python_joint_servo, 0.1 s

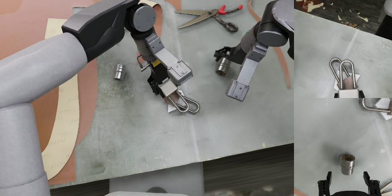R joints 106 52 -110 -92 5 -30 75, 449 -220 79, 7 9 -99, 38 92 11, 69. L joints -107 8 130 -67 -60 -20 -73, 380 -37 59, -42 -32 -85, -60 80 0, 47. Camera 154 6 867, 24 3 -97, 0 -100 -3
right.servo_j([1.845, 0.901, -1.922, -1.600, 0.079, -0.519, 1.303])
right.gripper.move(0.069)
left.servo_j([-1.859, 0.140, 2.277, -1.163, -1.054, -0.356, -1.271])
left.gripper.move(0.047)

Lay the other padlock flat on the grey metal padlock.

right.servo_j([1.841, 0.895, -1.927, -1.596, 0.074, -0.518, 1.292])
right.gripper.move(0.070)
left.servo_j([-1.864, 0.140, 2.276, -1.171, -1.054, -0.352, -1.266])
left.gripper.move(0.033)
